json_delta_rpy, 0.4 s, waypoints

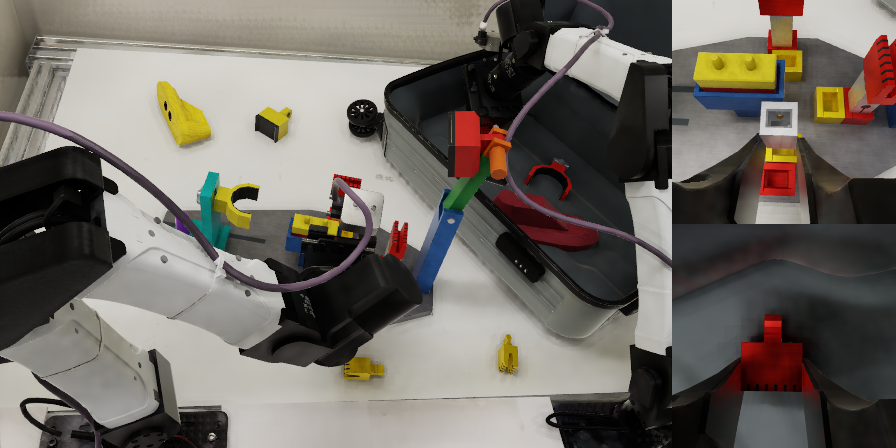R 551 -223 33, 47 7 -88, 14 -99 -1, 40. L 191 75 92, 92 -18 -35, -18 -98 2, 22. Camera -252 190 710, 63 -15 -76, -8 -99 13

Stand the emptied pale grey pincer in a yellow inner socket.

{"right": {"position": {"x": -2.9, "y": -0.9, "z": 4.4}, "rotation": {"roll": 0.1, "pitch": 0.7, "yaw": 0.0}, "grip": 0.74}, "left": {"position": {"x": -1.9, "y": -3.1, "z": -3.9}, "rotation": {"roll": -2.0, "pitch": 0.4, "yaw": 0.3}, "grip": 0.00}}
